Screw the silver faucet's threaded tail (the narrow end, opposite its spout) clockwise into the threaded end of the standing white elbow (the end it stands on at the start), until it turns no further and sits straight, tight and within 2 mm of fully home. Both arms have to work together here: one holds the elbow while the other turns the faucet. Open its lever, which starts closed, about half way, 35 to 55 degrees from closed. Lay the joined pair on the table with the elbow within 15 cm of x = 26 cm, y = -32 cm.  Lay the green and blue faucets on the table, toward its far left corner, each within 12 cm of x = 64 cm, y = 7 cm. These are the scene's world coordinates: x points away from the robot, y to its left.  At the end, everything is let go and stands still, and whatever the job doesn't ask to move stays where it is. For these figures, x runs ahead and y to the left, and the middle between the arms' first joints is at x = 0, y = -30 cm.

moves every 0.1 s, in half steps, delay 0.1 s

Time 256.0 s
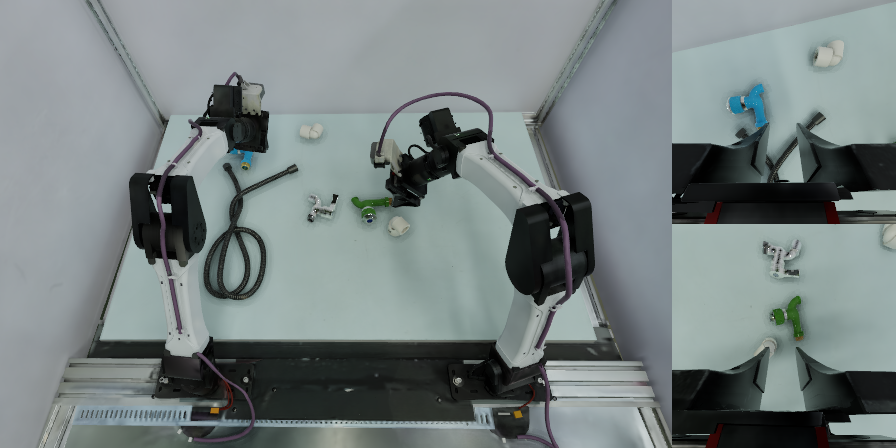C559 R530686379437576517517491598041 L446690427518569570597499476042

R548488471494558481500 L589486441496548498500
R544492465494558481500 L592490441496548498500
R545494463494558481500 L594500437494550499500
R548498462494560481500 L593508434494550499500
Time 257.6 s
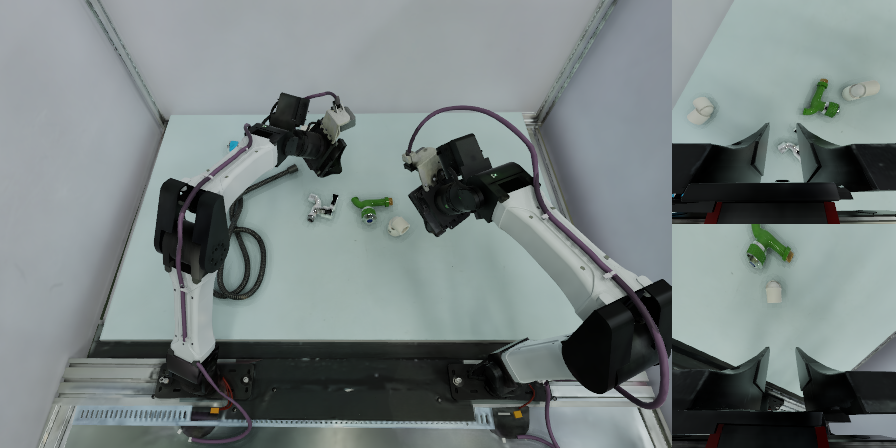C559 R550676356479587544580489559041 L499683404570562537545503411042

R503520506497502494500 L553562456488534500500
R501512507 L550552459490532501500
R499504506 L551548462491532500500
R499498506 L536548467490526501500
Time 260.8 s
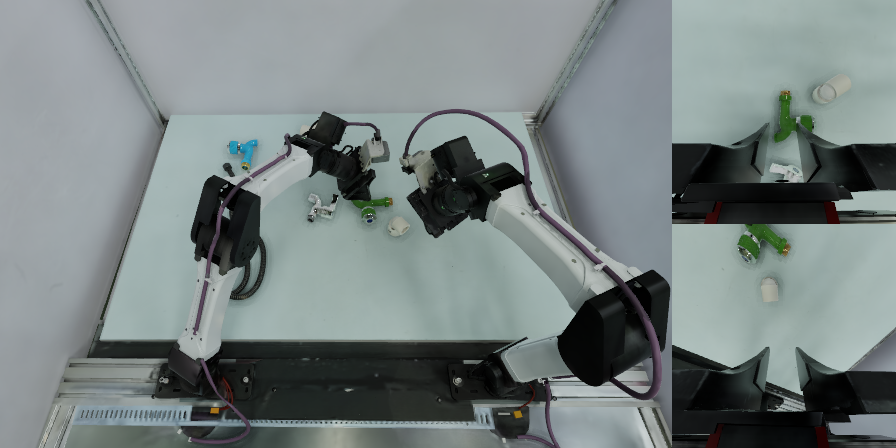C559 R550679357483589543581487558041 L518696393578562508512499401042

L499494502
L497494501
L500494500
L499492502
L499492502
L499492502
L499496502
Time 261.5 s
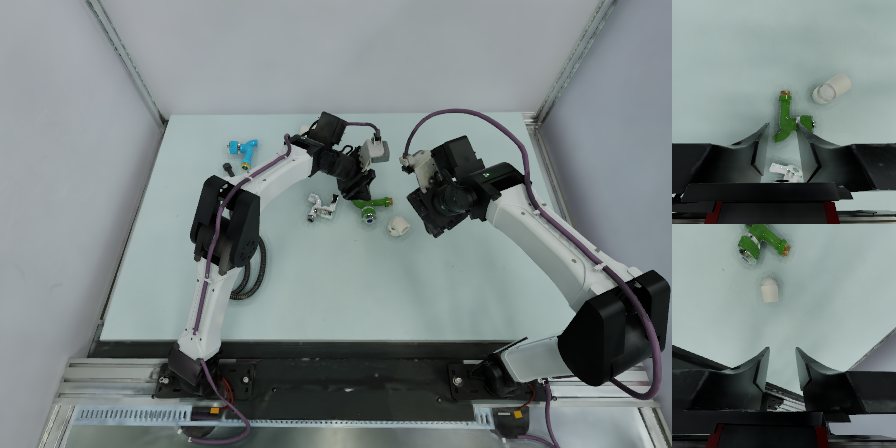C559 R550678357483589543581487558041 L518696393578562509512499401042

hold
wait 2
L521510503500502500500
L545516506
L564524508503504499500
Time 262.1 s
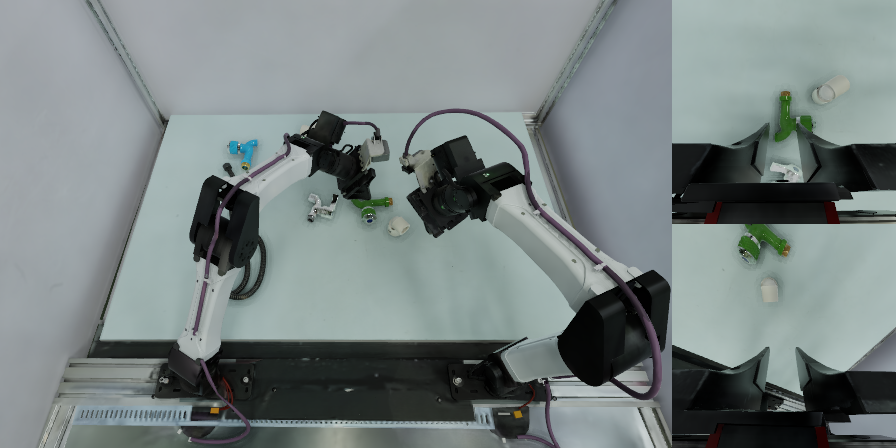C559 R550678357483589543581487558041 L518695393578562509511500401042

L577538510
L552556505
L532576508493496505500
L517578514493494505500
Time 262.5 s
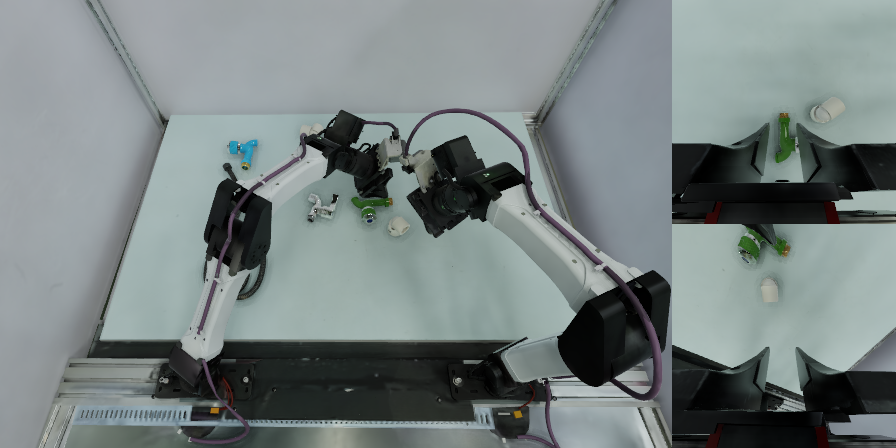C559 R550678357483589543581487558041 L529694392580559507506503400042

L514568521495494504500
L514570517495494504500
L515566515495494504500
L511556513498494504500
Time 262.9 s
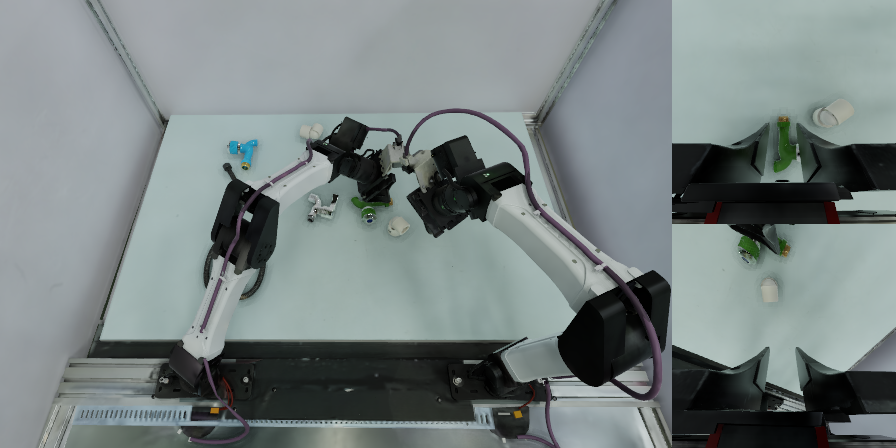C559 R550678357483589543581487558041 L531699393580560507507502400042

L512554511498496504500
L511556508495496504500
L507560504494496506500
L505562503492496507500
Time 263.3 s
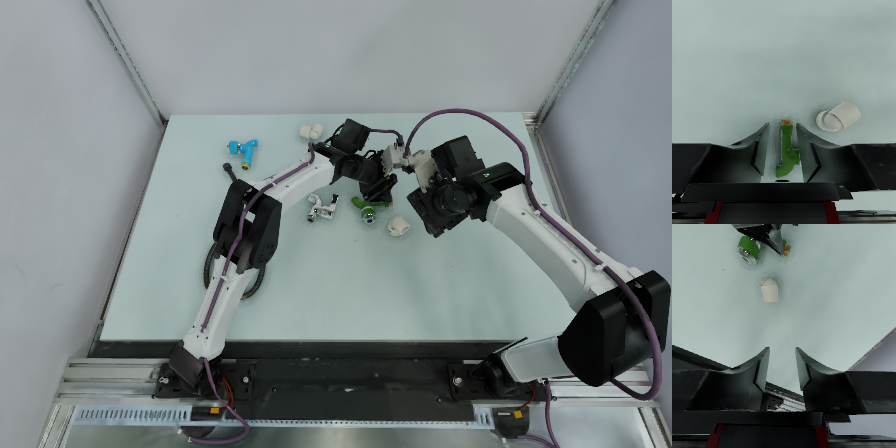C559 R550678357483589543581487558041 L532700394580559508508504400042

L504556505492496507500
L504556502492496507500
L502558501492496507500
L500552500492496507500
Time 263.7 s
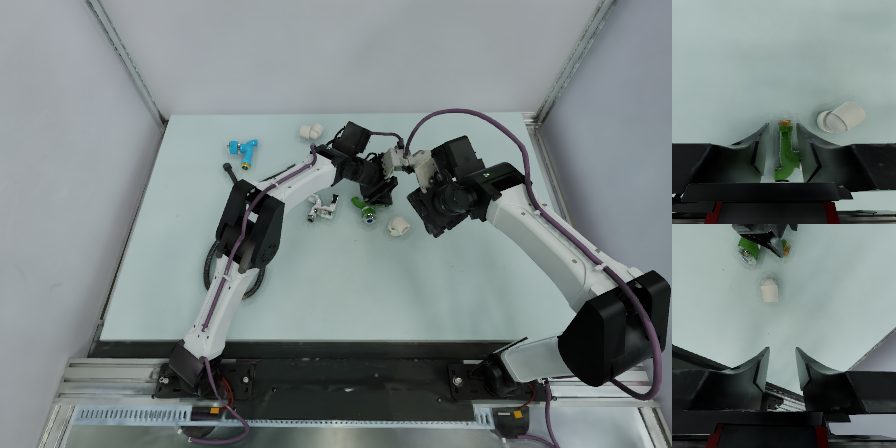C559 R550678357483589543581487558041 L532703394580559508508503400042

L502548501492496507500
L502548501492496507500
L502548501492496507500
L502548501493496508500
L502546501494496506500
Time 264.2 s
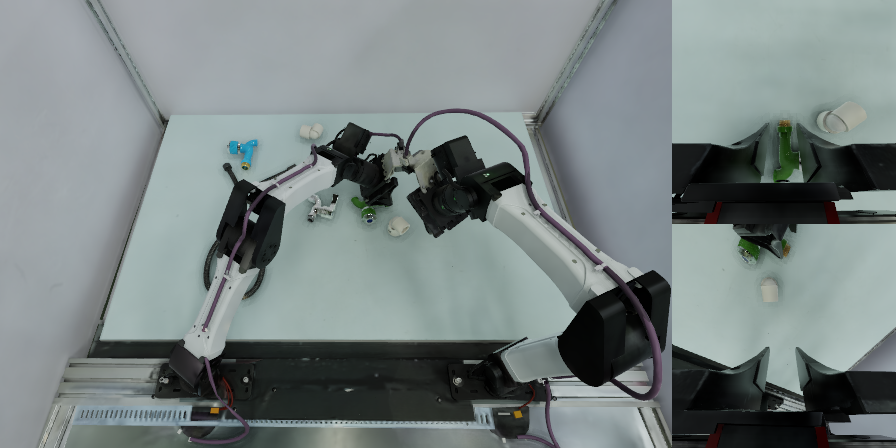C559 R550678357483589543581487558041 L533703393580560507508502400042

L500542500494496506500
L498528499495498504500
L499510502
L500496504
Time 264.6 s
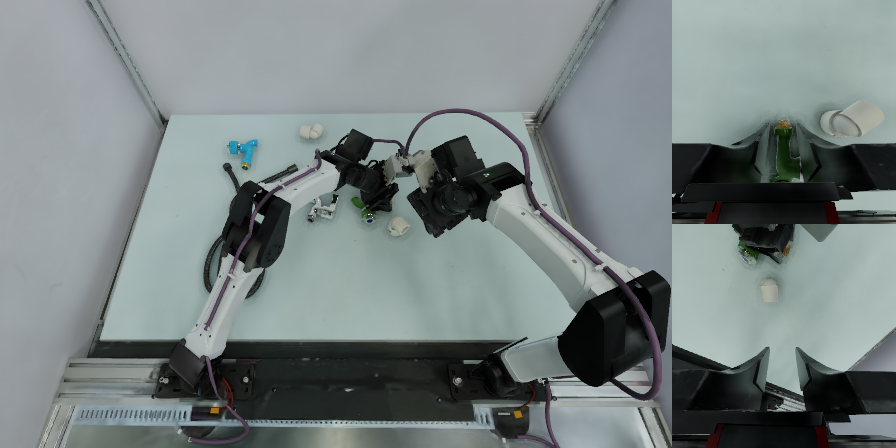C559 R550678357483589543581487558041 L533710393578563506509499400042

L500490504
L499492502
hold
hold
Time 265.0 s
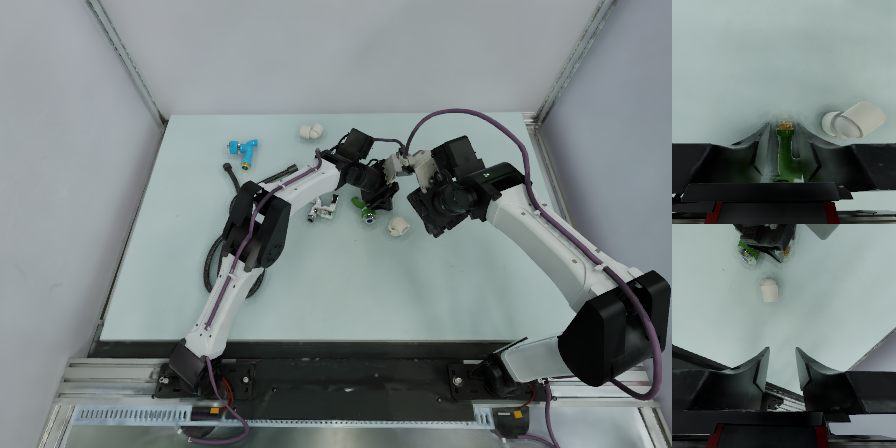C559 R550678357483589543581487558041 L533709394578562507509500400042

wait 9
L501502498
L501506498
L501506498
L500506500
L500506500500500500460
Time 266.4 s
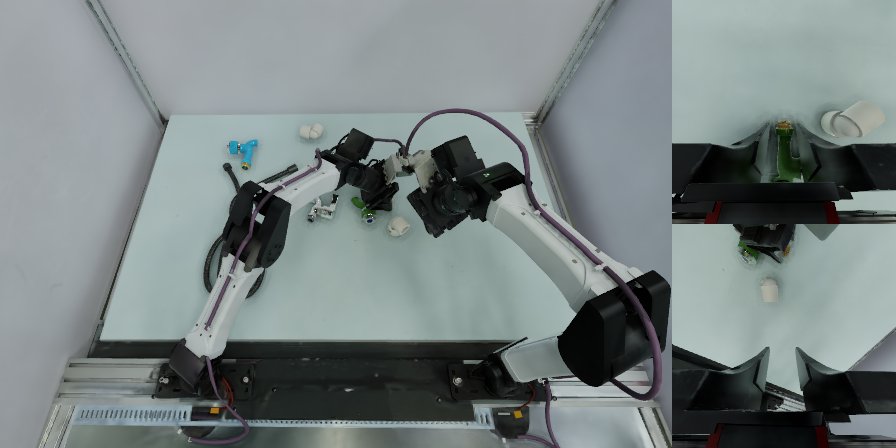C559 R550678357483589543581487558041 L533709393578563507509499400042

L500506500500500500460
L500506500500500500471
L500506500500500500474
L500506500500500500474
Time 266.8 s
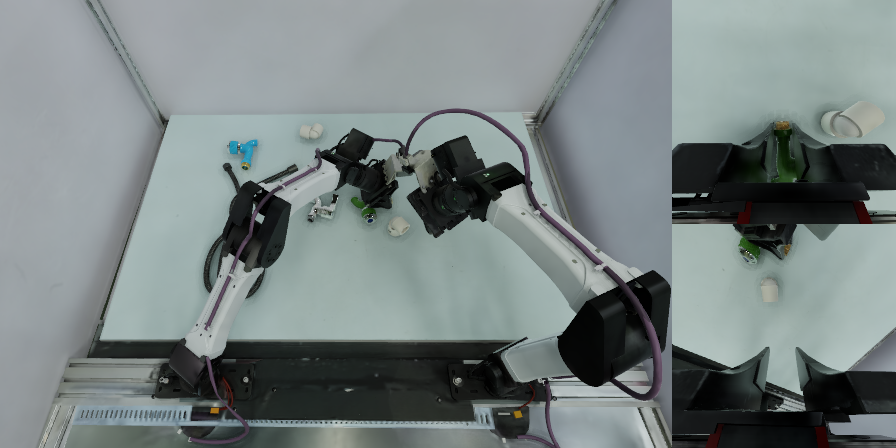C559 R550678357483589543581487558041 L533709393578562507509499400027

L500506500500500500474
L500506500
L500506500
L500506500
L500506500
L500506500
L500506500
L498506499
L498506499
L499506497
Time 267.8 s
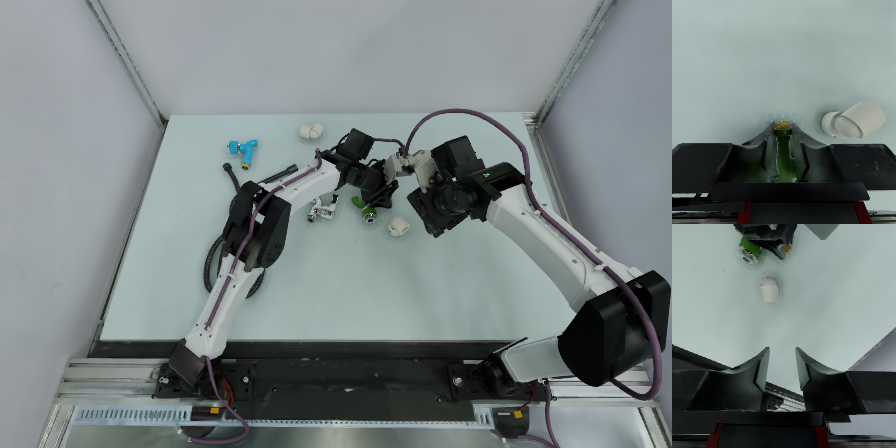C559 R550678357483589543581487558041 L533709394578562507509500400027

L496504498500500500514
L494502499500500500512
L493502501499500502511
L495494502
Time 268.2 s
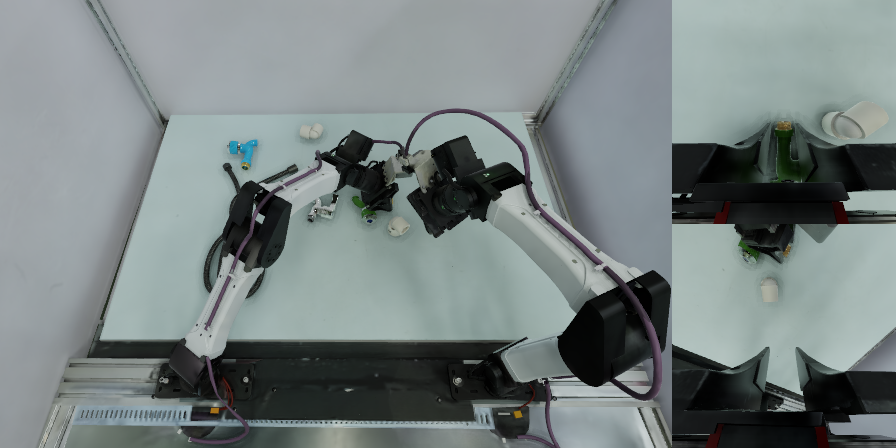C559 R550678357483589543581487558041 L533710393579562507509499400038

L496494500
L496494500
L496494500
L496494500
L496494500
L496494500
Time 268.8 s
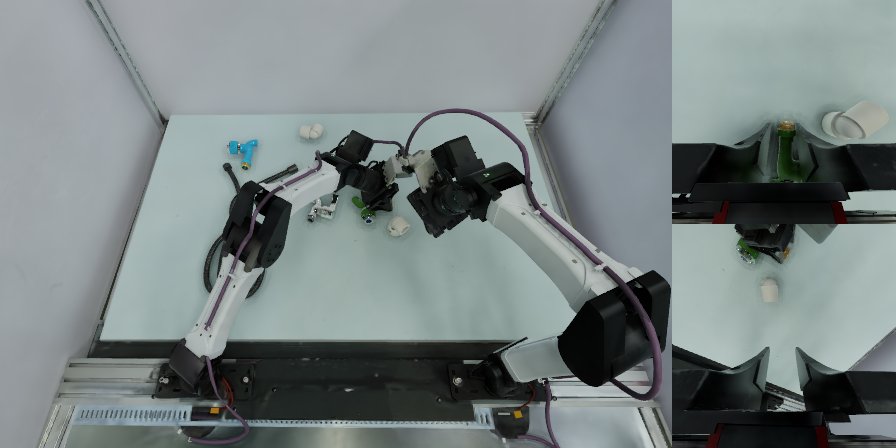C559 R550678357483589543581487558041 L533710393578562507509500400038

L497494501
L498494504
L500496504
L502496505
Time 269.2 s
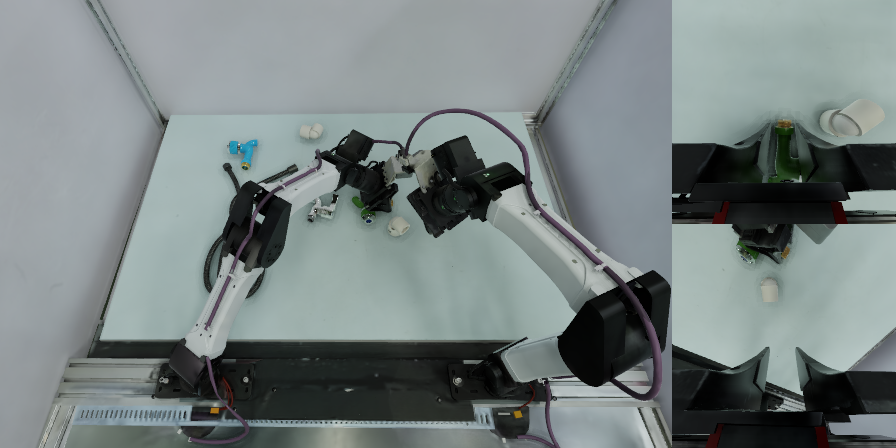C559 R550678357483589543581487558041 L532710392577563505509498400038

L503496506
L503496506
L503496506
L503494506
L503496506
L503496506
L503496504
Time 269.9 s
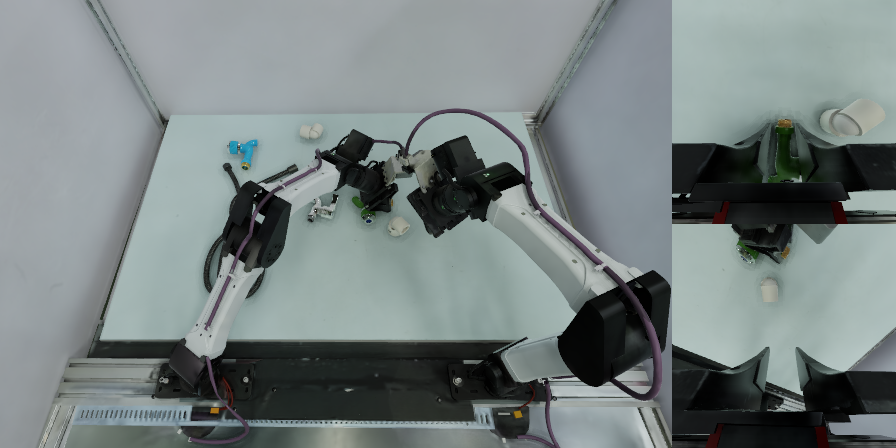C559 R550678357483589543581487558041 L532710393577563506509498400038

L503496504
hold
hold
hold
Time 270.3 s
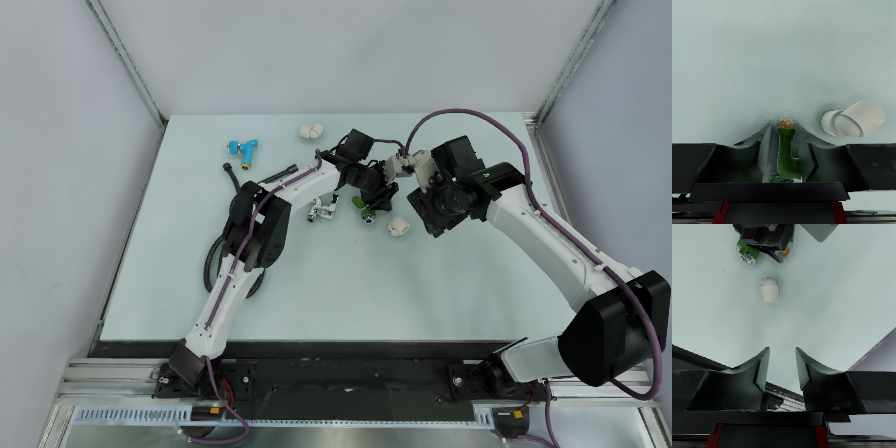C559 R550678357483589543581487558041 L533710393578563507509500400038

hold
L499504497
L500510496
L500510496
L498510495
L498512492
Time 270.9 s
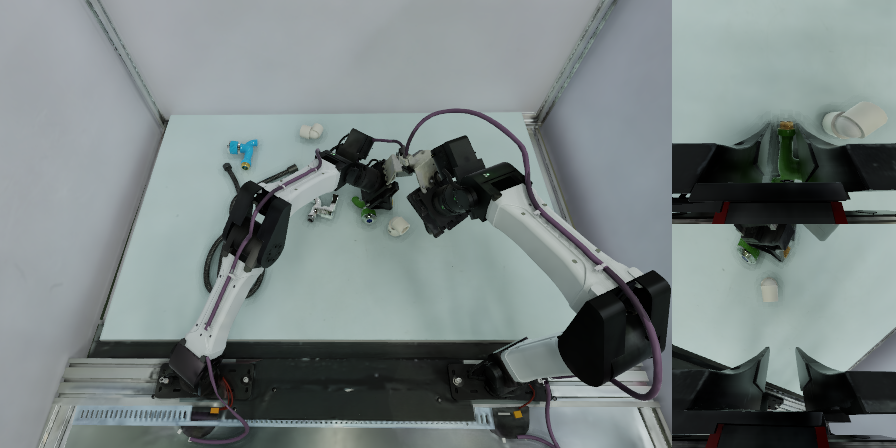C559 R550678357483589543581487558041 L533709394578562507509501400038

L497514489
L496514491
L497514489
L497512489
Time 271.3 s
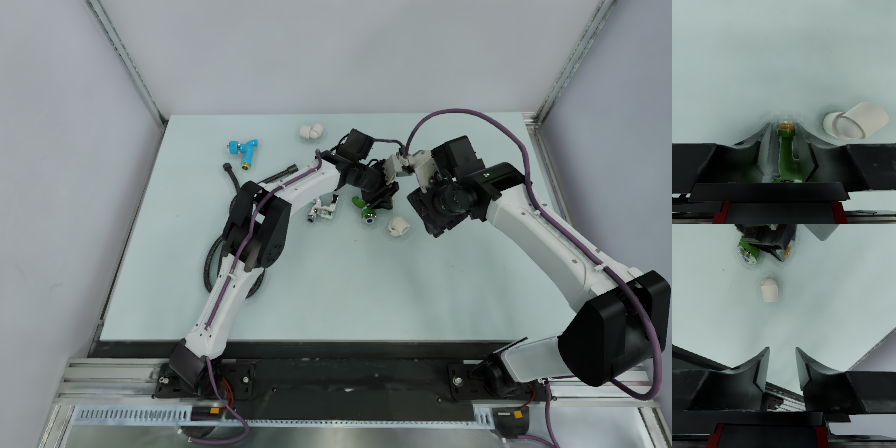C559 R550678357483589543581487558041 L533709394578562508509501400038

L496510491
L498504495
L498504495
L497504494
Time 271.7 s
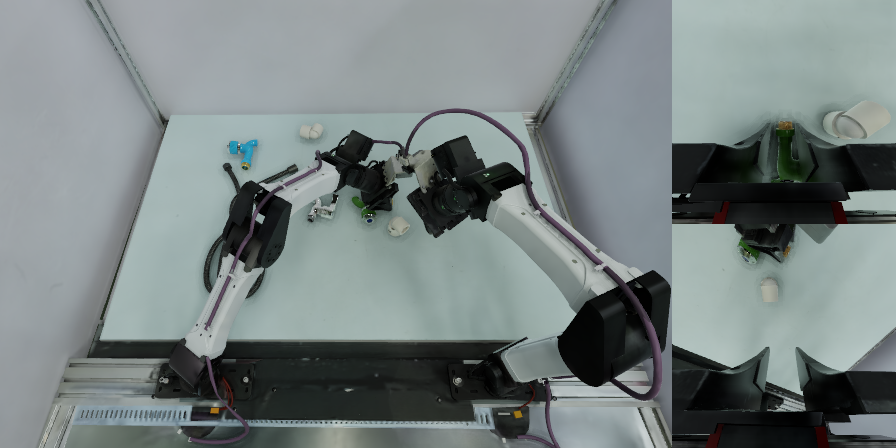C559 R550678357483589543581487558041 L533710394578562507509501400038

L497504494
L497504494
L497502494
L497498494
L497498494497500501462
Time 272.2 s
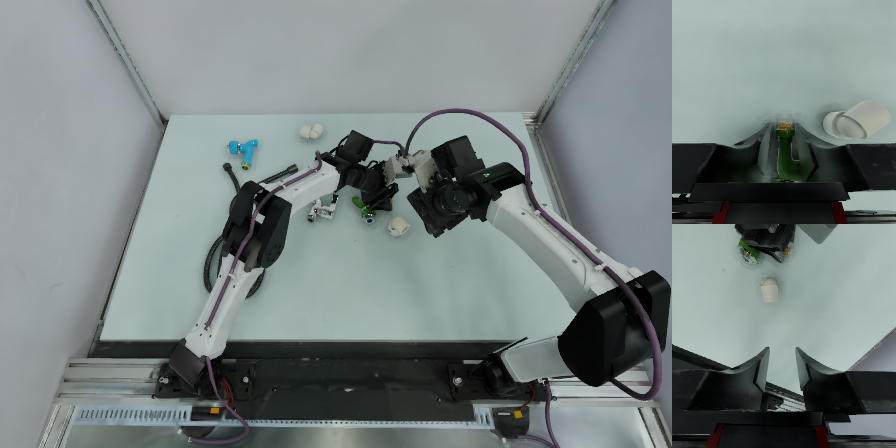C559 R550678357483589543581487558041 L533710394579561507509501400038

L497498494497500501462
L496498495499500502474
L495498497498500504474
L495498497498500504474
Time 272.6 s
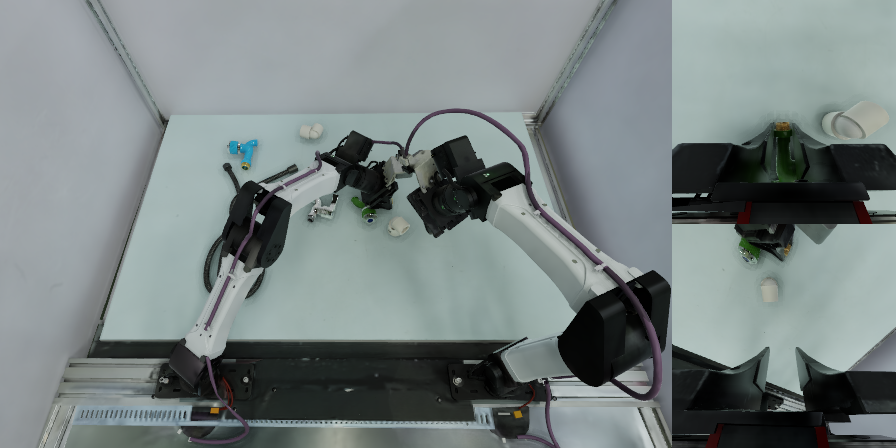C559 R550678357483589543581487558041 L533710393579561507508500400027

L497498496
L497498496
L496498498
L496498498
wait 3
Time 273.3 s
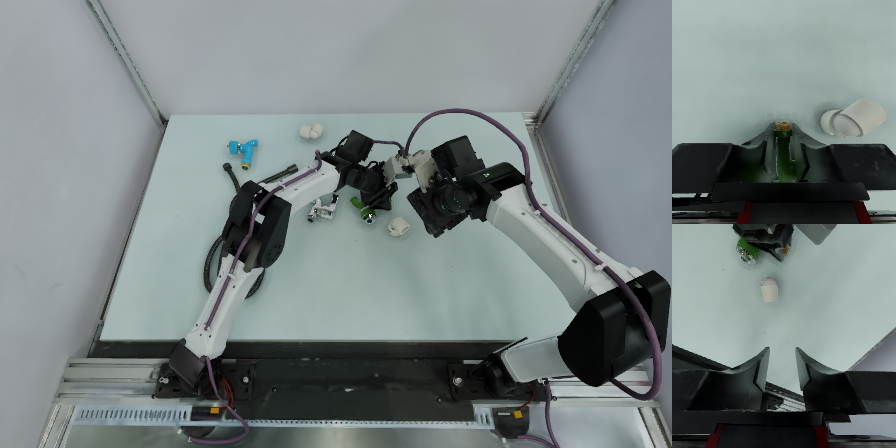C559 R550678357483589543581487558041 L533710393578562506508499400027

hold
L503498504
L503498504
L503498504
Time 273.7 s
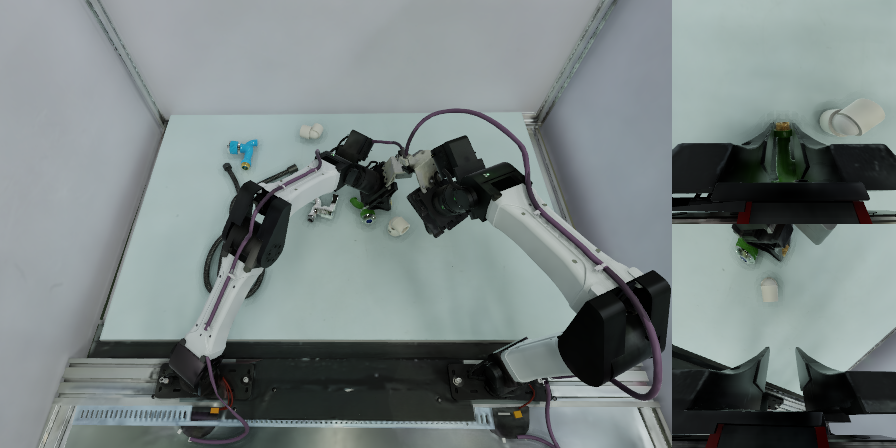C559 R550678357483589543581487558041 L532710392578563506508499400027

L503498504
L503498504
L503498504
L503498504
L503498504
L503498504
L503498504
L503498504
L503498504
L503498504
L503498504
L503498504
L503498504
L503498504
L501470503
L501440503
L499414502
L500392500500500496490
L481388501500496496490
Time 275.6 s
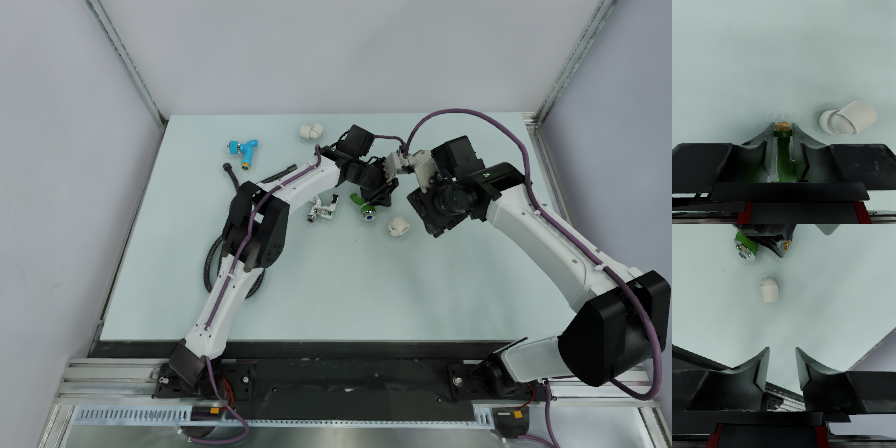C559 R550678357483589543581487558041 L533706394577563507509500400027

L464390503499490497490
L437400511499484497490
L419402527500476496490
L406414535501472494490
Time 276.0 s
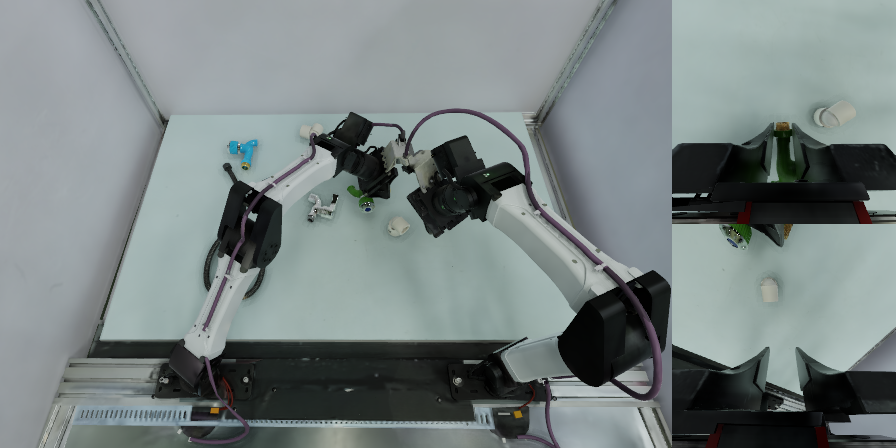C559 R550678357483589543581487558041 L529697394576564509513499401027

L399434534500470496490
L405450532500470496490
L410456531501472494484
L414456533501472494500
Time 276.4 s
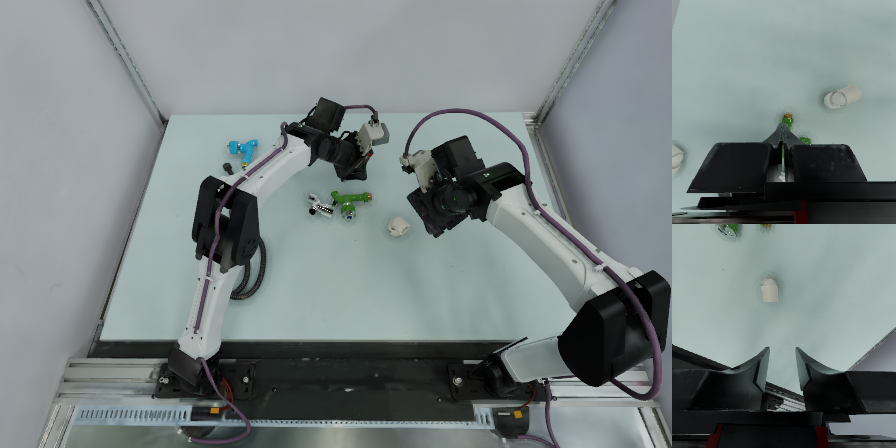C559 R550678357483589543581487558041 L514690400574564520527499404000

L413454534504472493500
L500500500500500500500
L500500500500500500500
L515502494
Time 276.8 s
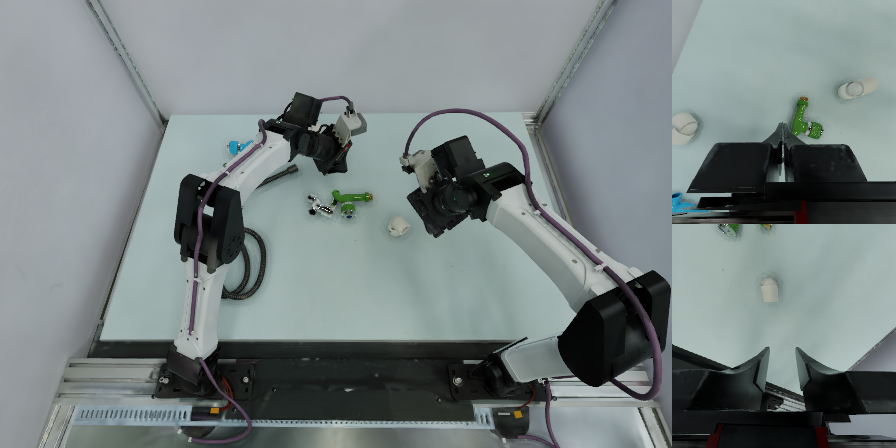C559 R550678357483589543581487558041 L504688404571564528537499407000

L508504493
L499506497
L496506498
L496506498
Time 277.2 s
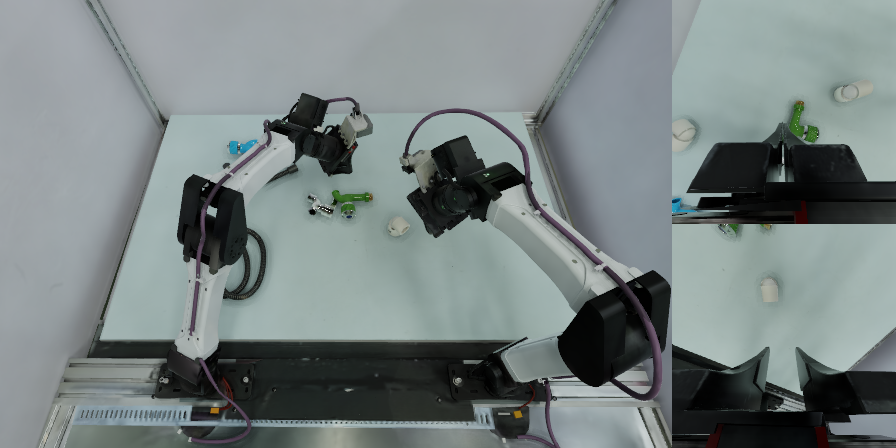C559 R550678357483589543581487558041 L507688403572564527535499406000

L495516488496512507514
L494528478497522514513
L493534471497530519525
L494540465496532520514
L497538464495530518510
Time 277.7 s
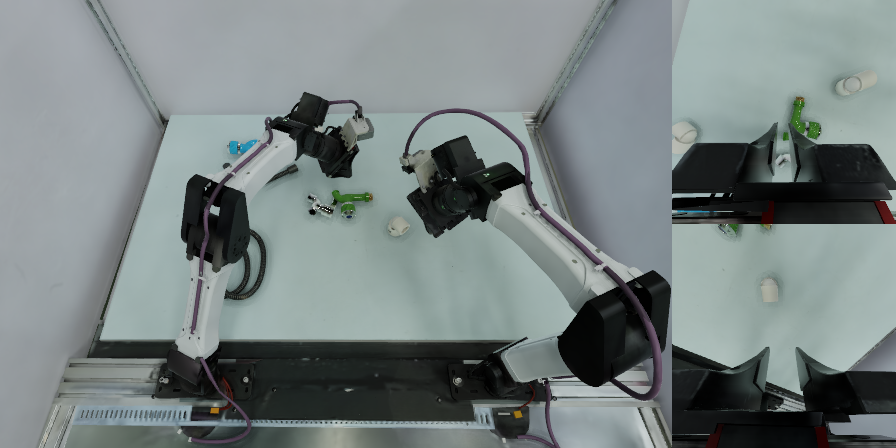C559 R550678357483589543581487558041 L506690402570568522529502404020

L499528468495522513500
L500522470494520511514
L504518472495520509514
L505520473497520510510
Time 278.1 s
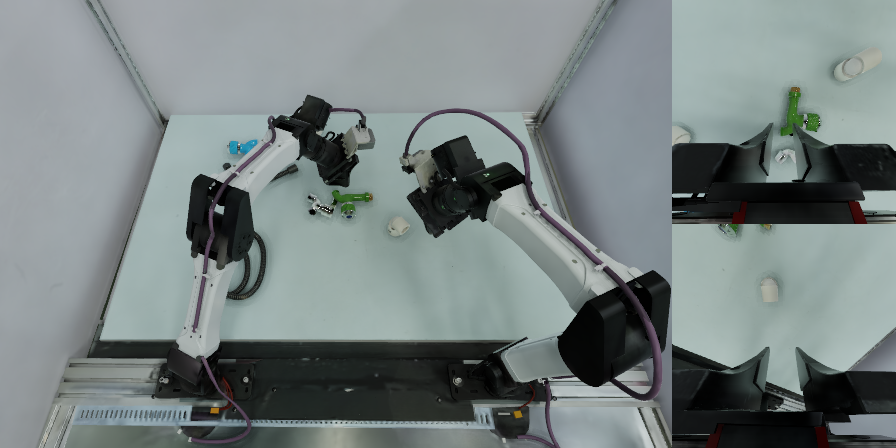C559 R550678357483589543581487558041 L504693400566573515520502402034

L502524471496520511500
L503526470494520511500
L504518477495516509500
L503514481497512505500
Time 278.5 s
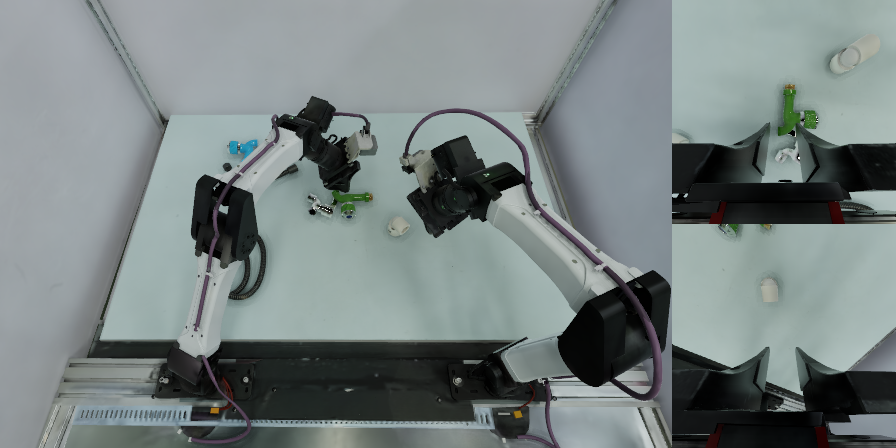C559 R550678357483589543581487558041 L504695398564576510513503401040

L501510485495508504500
L501508485496506503500
L503508486496504503500
L502508488
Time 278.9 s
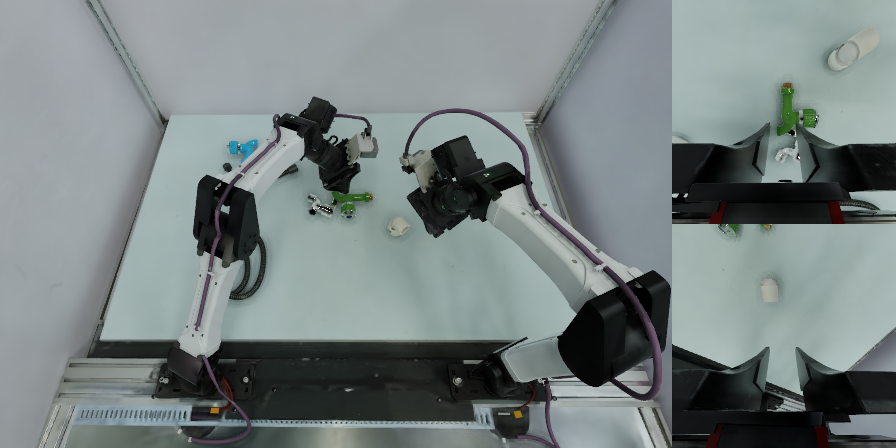C559 R550678357483589543581487558041 L504696397564577509510503401040

L502508488
L501508489
L499508493
L498506495
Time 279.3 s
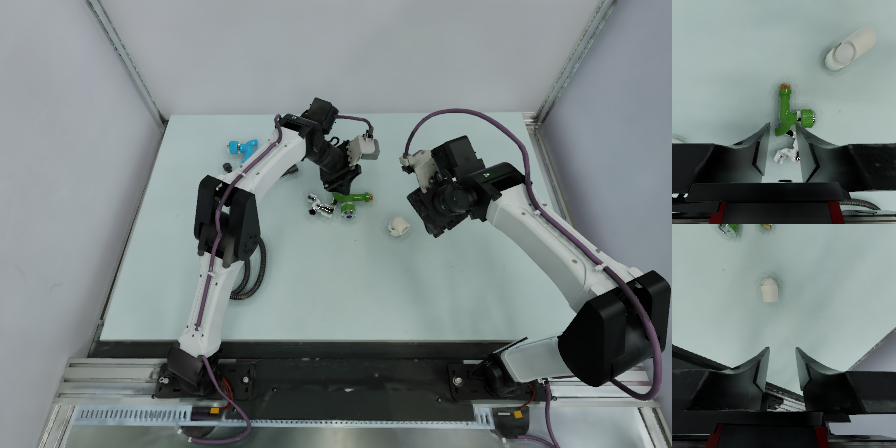C559 R550678357483589543581487558041 L505696396563577507509502400040

L499506497
L499506497
L499506497
L499506497
L499504497
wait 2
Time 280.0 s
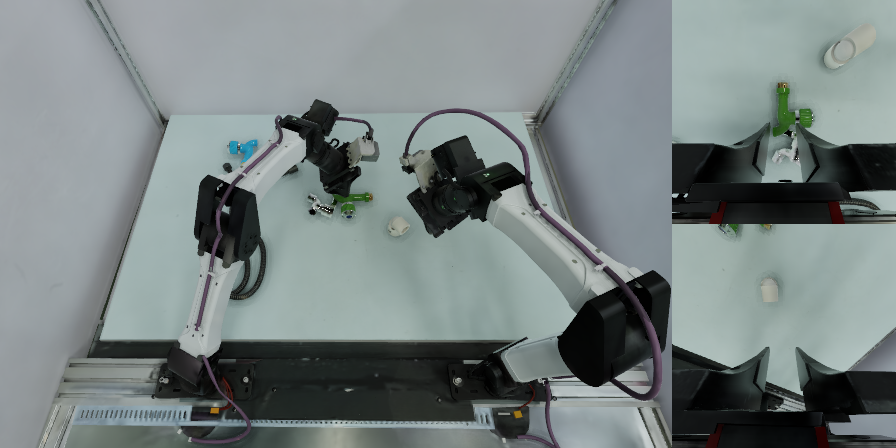C559 R550678357483589543581487558041 L504697395563578506509501400040

hold
L501498503
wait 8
L517502507504500497500
L533508511
L546514516506498497500
L554516518506496497500
L548522517506496497500
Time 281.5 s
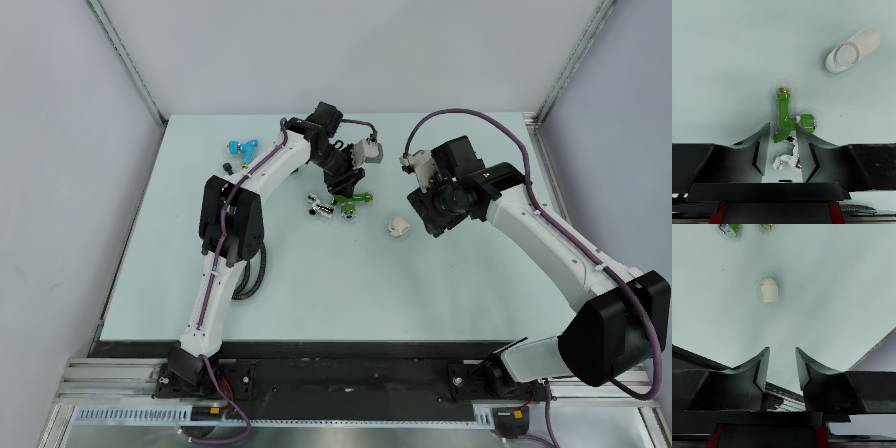C559 R550678357483589543581487558041 L508700396563577506508501400040

L536518522509494496500
L523514524509494496500
L517514523508494498500
L512522516505494498500
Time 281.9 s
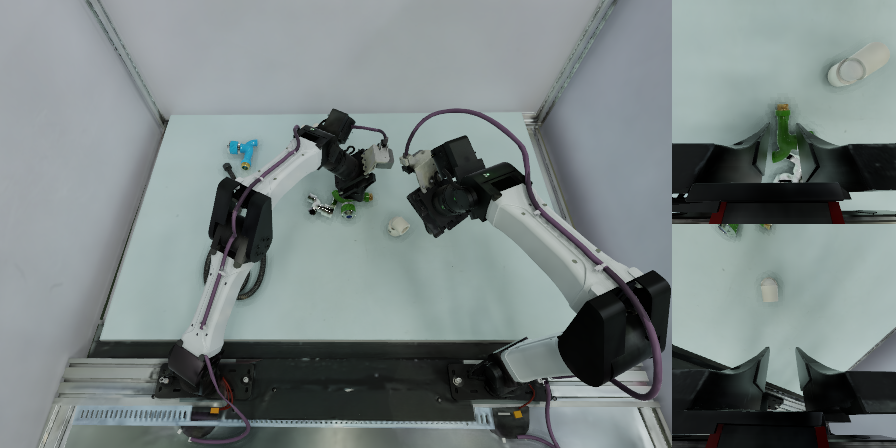C559 R550678357483589543581487558041 L514703397565576507507504400040

L508526511
L505528507
L504524505499496502500
L504518505
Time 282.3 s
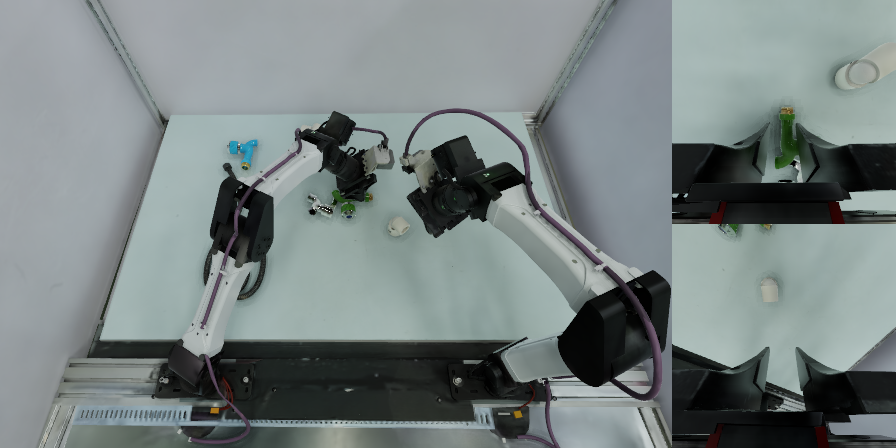C559 R550678357483589543581487558041 L515705398565575509508505400040

L504520502
L504518500
L502514496498496504500
L500514496495496504500
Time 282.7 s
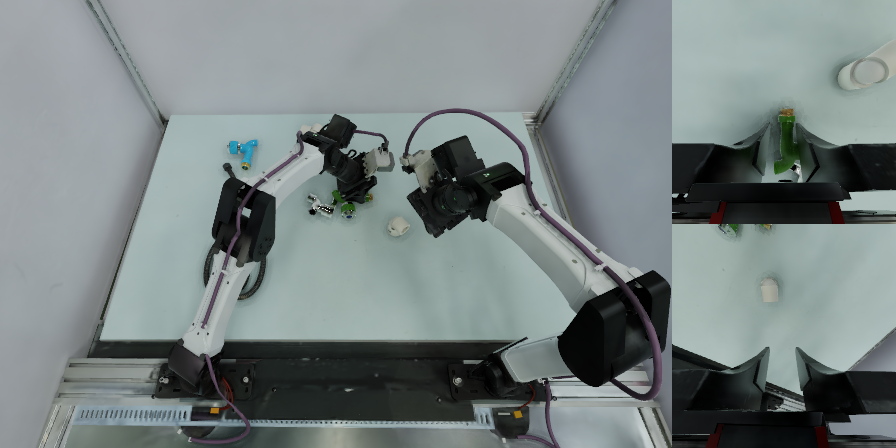C559 R550678357483589543581487558041 L515708398565576508508504400040

L498512495495496504500
L497510496495496504500
L496506498
hold
